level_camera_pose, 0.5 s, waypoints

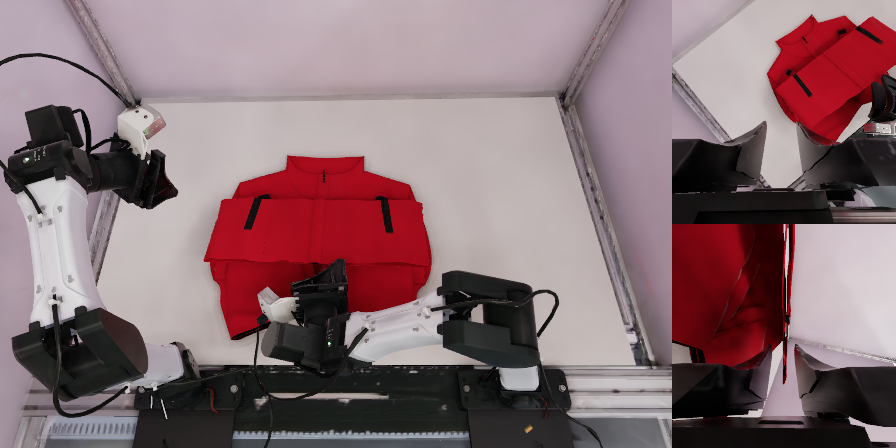R -23 835 367, -8 28 96, 0 -96 28, 30. L -325 683 476, 48 65 59, 78 -2 -62, 42. Camera 954, -2 87 49, 100 3 0
R494709342492528596500404528030 L419671369548565559578498438042

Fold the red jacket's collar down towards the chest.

R496702334494530595504405531030 L419671369549565559578498437042
